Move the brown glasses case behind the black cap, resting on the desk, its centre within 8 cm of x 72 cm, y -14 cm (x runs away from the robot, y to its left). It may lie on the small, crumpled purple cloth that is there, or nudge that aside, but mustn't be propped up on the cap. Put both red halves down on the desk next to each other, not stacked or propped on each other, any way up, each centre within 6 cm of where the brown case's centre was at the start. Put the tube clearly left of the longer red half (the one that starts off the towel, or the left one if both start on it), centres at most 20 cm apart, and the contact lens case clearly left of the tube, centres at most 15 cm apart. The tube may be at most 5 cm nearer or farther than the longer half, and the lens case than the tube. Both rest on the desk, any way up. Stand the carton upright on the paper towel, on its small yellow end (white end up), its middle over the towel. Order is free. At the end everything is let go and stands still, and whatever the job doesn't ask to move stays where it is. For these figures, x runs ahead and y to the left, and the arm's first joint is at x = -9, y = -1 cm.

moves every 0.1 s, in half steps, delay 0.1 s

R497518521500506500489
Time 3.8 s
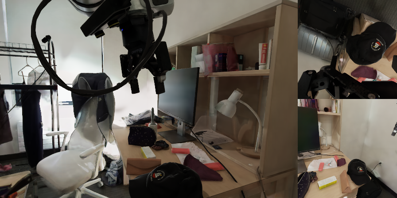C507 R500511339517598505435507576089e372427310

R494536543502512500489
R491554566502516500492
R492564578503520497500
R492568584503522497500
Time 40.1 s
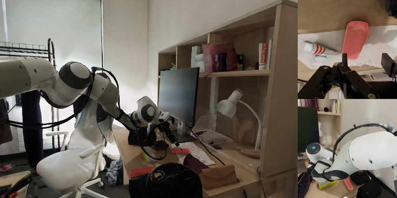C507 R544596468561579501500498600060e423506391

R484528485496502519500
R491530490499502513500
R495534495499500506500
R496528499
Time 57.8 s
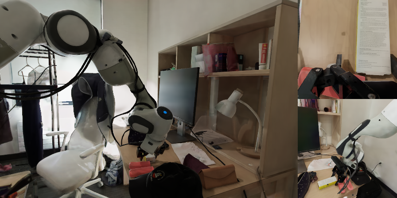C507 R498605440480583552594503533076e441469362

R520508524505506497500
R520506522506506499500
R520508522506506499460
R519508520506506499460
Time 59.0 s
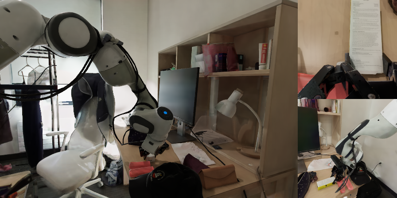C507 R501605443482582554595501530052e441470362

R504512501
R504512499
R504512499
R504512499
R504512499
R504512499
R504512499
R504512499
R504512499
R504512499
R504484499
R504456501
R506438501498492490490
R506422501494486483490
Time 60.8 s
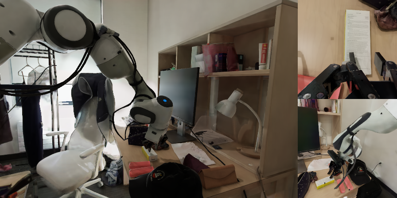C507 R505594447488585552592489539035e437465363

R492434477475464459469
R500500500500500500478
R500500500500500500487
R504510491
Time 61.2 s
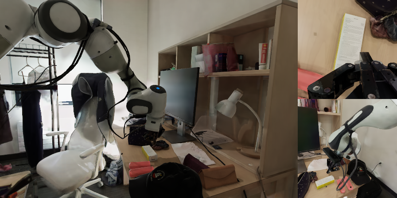C507 R506588449496589546585479549002e432461365

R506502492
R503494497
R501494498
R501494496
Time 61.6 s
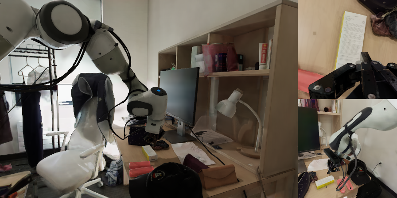C507 R506589449495589546586480548000e433462365

R499496496
R499496496
R498502484502502510540
R497510472505508519540
R498510474505508519540
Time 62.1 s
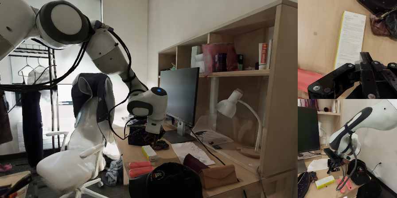C507 R507589448495588546586480548007e433462365

R496512474506512523540
R493512481508514525540
R489512488509514527540
R491508496507512521533
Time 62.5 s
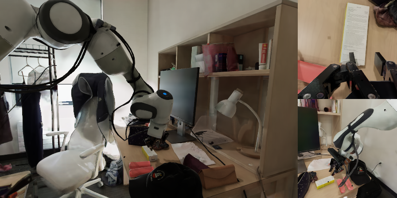C507 R507591443489587548589487544043e436463362

R493506498507510519524
R494506499507512519516
R491506498507512521507
R493506496507512521500
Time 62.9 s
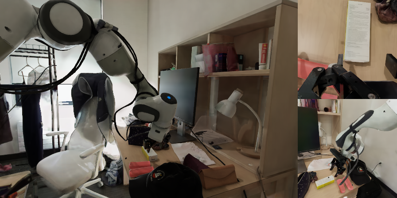C507 R507593440485585550591492540072e438464360

R495506495505512519500
R496502501504510516500
R495500505503508512500
R492498510504506509500
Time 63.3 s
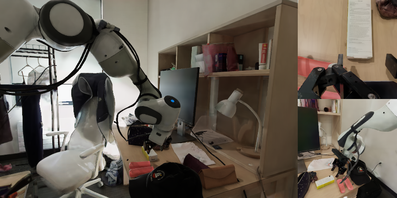C507 R507594438482584552593497537072e439465359

R491496513504504509500
R492496510504504509500
R494498510504504507500
R498498507501504506500
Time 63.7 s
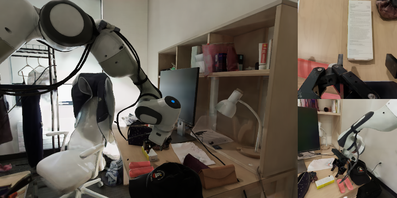C507 R507594439481583553593498537072e440465359

R497500505
hold
hold
hold
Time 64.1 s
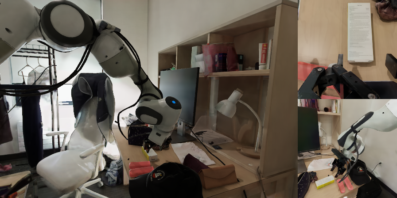C507 R506594440480582553594500535072e440465359

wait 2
R496514509
R492530518
R488542528
R489550531
R496542526
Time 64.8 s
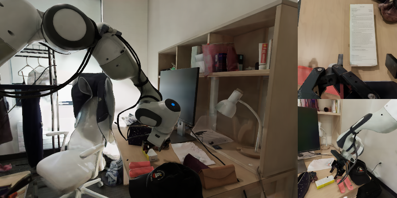C507 R504596442478581554593502535072e441467360

R502538524
R505532521499502494500
R507528519499502494500
R506524517498502492500
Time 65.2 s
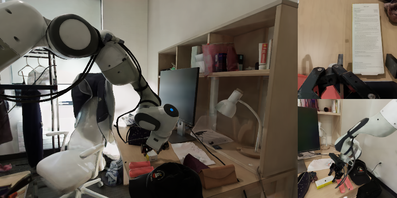C507 R502601445477581554593503536072e442471362

R508522515498502492500
R505522513498502492500
R505522513498502492500
R505522511498502492500
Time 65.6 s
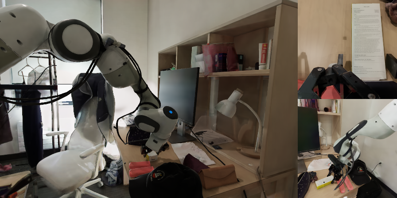C507 R502604447477581554593503536072e443473363

R506518509498500492500
R508512506498500492500
R509508504498500492500
R509506502498500492500
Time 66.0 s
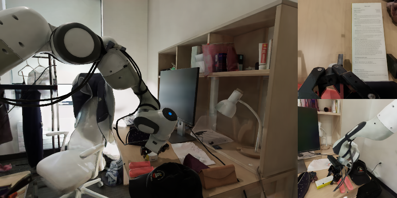C507 R502606448477581554594503535072e443475364

R508506500498500492500
R506506501498500492500
R504506501499500494500
R502506500
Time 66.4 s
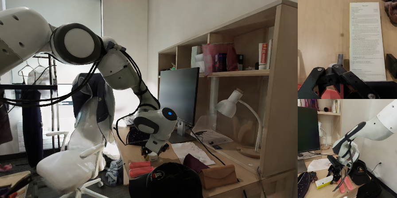C507 R503606448479581554594501535072e443475364

R500504498
hold
R501500496
R501498496
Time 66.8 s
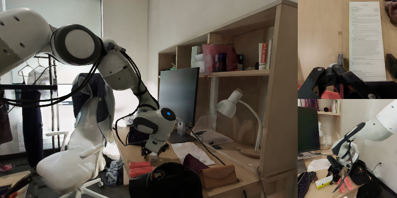C507 R503606449480582554594500535072e443475365

R501498496
R501498496
hold
hold
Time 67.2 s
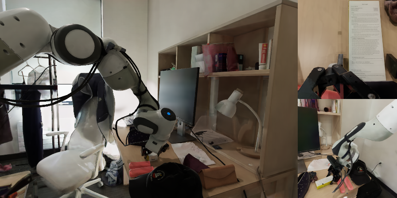C507 R503607448480582554594500535072e443475364

hold
hold
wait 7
R496498501500500500460
R496498501500500500460
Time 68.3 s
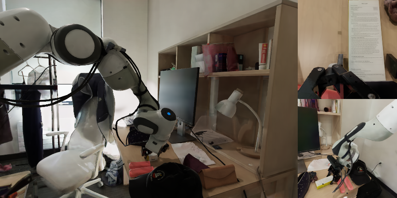C507 R503607448480582554594500535071e443475364

R496498501500500500460
R498498499500500500460
R498498499498500500460
R498498499498500500460
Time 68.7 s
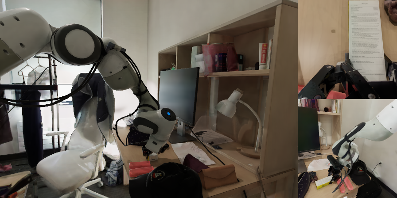C507 R503607448480582554594500535052e443475364

R498498499498500500460
hold
hold
hold
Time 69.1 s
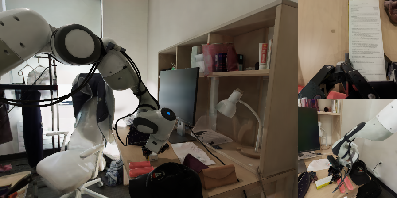C507 R503606449480582554594500535052e442475365

hold
hold
hold
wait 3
R500472500
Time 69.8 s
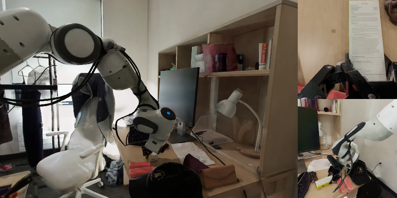C507 R503606448480582554594500535052e442475365

R500446500
R502432501498492492490
R504426499494486483490
R504432499488478474490
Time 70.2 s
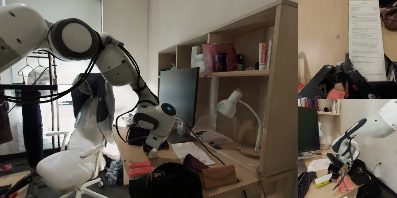C507 R503601449480582554594500535052e441472364

R503442497484472467490
R508448498482468461490
R512452499483468457490
R516452500483468455490
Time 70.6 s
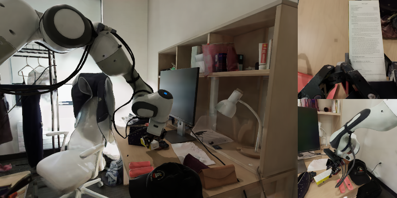C507 R504590449486588546587489548052e434464365

R518454500484466452490
R523454501484464452490
R525456502484462452490
R528458504484462452490
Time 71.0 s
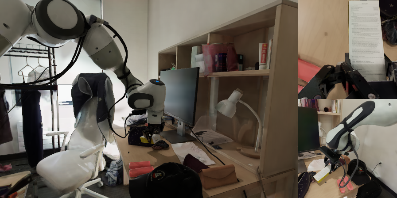C507 R506583450496593538577478560052e429459367

R531460507484462452490
R535464510484462452490
R536468514485460454490
R539472515485460454490
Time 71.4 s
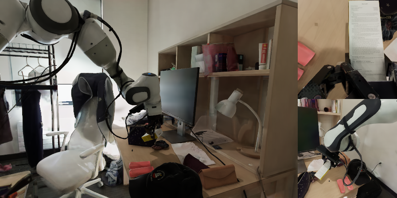C507 R510576450512595530558469575052e423456369

R542476519485460454490
R546480520484460452490
R547484524484458452490
R550490529484458452490
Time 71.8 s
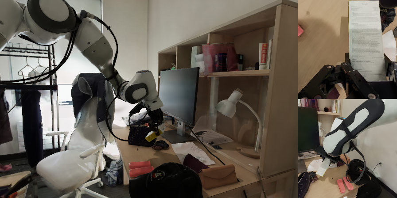C507 R516571451527593525538466586052e420456371

R554496534484458452490
R558502537484458452490
R563506540482456453490
R567508545482456451490
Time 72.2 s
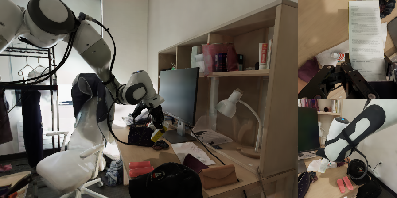C507 R522568453541588524517467593052e417457375

R570506551482456451490
R569504555482456451490
R568506560482456451490
R569504562481454449490
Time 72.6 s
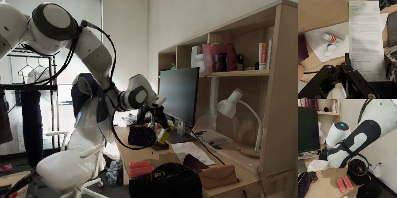C507 R530567454554581524495474596052e417462379

R569506562481454449490
R565508564481454449490
R561510565482454451490
R556514571480454451490
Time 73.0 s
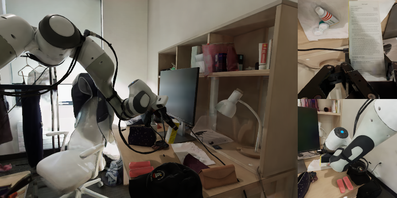C507 R539566457565570528475485596052e418470384

R551516574480456453490
R547526591485464465490
R542536605490472476490
R532534599494478483490
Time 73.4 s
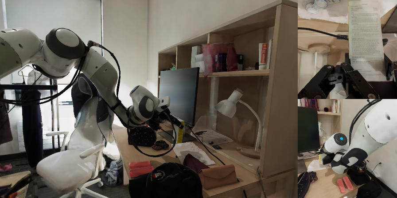C507 R546566462572561532461497592052e419479388

R529542592495482489490
R526546580496486493490
R524548572497488495490
R519548568499488494490
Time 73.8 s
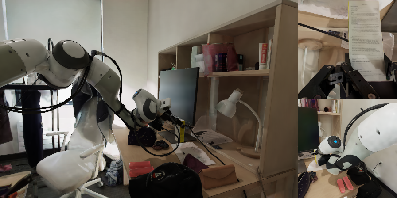C507 R550568471573559534458500591052e422488389

R510550557501490496490
R506552548501490498490
R502552541501492498490
R501550537502492500490
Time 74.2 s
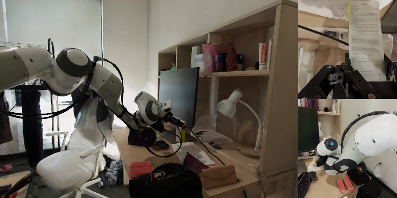C507 R552571474574558534457502590052e424494389

R500548535502492500490
R498548533502492500490
R497542532502492500490
R495536532502492500490
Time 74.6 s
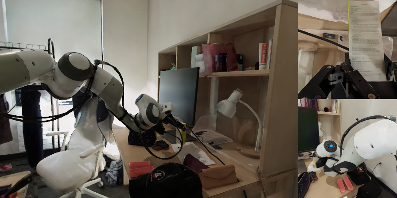C507 R552574475574558534456502590052e425498389

R495532530502492500490
R495530528502492500490
R495528528502494500490
R494530526502494500490
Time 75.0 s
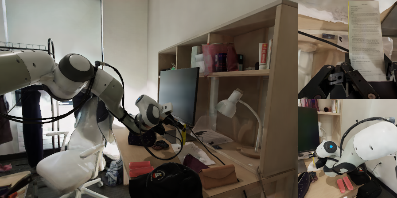C507 R553575476574558535456502590052e426499389

R494524526502494500490
R495512528502492500490
R498494525501494498490
R500482518501494498490
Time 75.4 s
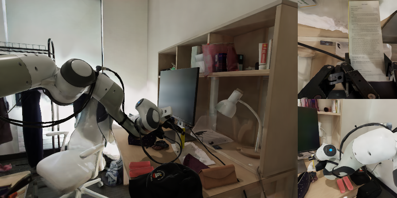C507 R552581477573559536455501589052e427503389

R502480510
R501488504
R498496499
R495500497
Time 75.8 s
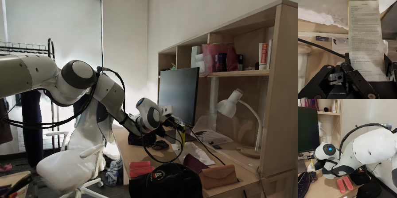C507 R552578480573557538453501588052e428504388

R495502497
R495502495
R497500495
R497500495
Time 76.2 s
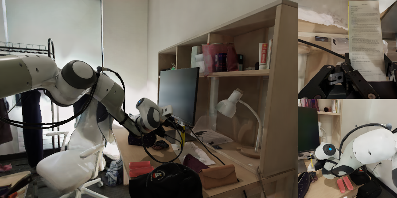C507 R552579480573557538453501588052e428504388

R497500495
R497500495
R497500495
R497498497
R498498499
R496498499
R496498501
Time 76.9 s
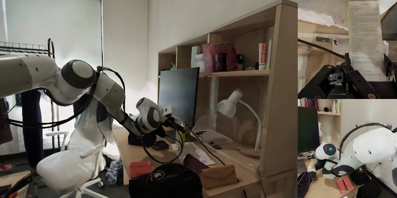C507 R552579479572558537453501588052e428504388

hold
hold
hold
hold
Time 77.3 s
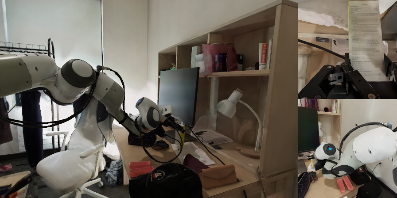C507 R552578479572558537453501588052e427503389

hold
R502506500
R500510502
R500516502
R499518504
R499522504
R499524506
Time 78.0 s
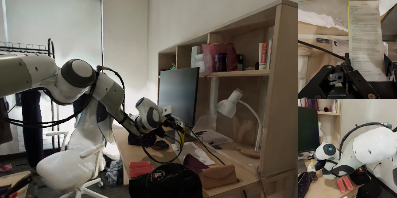C507 R551579479572559537453501588052e427503389

R501526506
R503526505
R504524507
R504522509
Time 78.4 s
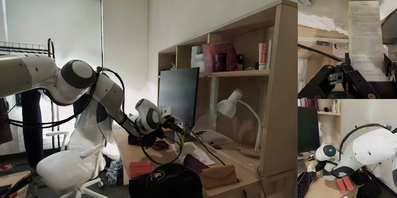C507 R551582478572559537453502588052e427504389

R506520509
R507518511
R507518513505500495490
R507518513505500495490
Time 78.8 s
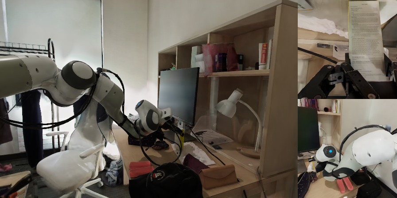C507 R550583478572560536453503588052e427505389

R508516515505500495490
R508516517505500497490
R508520515505500497490
R508524515505500497490
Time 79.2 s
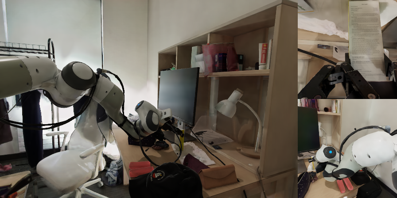C507 R550584478572560536453503588052e427505389

R508522515505500497490
R508522515505502497490
R500500500500500500490
hold
hold
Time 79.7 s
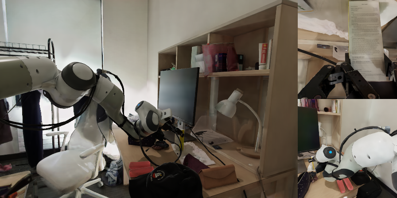C507 R551584478572559536453503588052e427506389

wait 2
R498502500500500500528
R498502500500500500528
R498500500500500500528
R498500500500500500521
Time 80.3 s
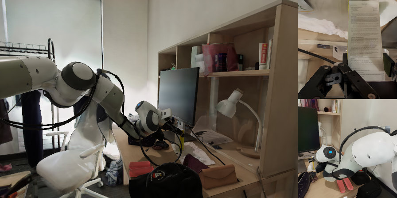C507 R551584478572559536453503588063e427506389

R498498500500500500512
R500498498
R481484488
R462468480
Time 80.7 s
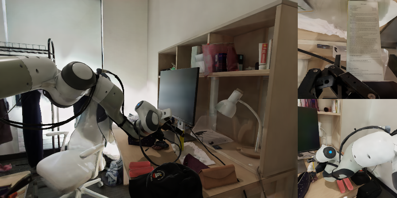C507 R550584478572560536453503588080e426504389

R441450469497498503500
R426436458494498508500
R427440436488496517471
R432448416484492527471
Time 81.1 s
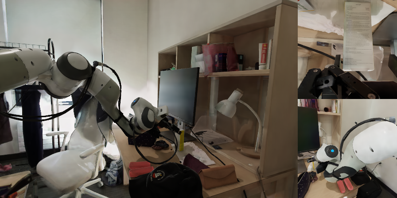C507 R543579476571561537452503587078e422494390

R448464422485492524474
R481488414485492524484
R509510409483492525494
R532530404483492525500
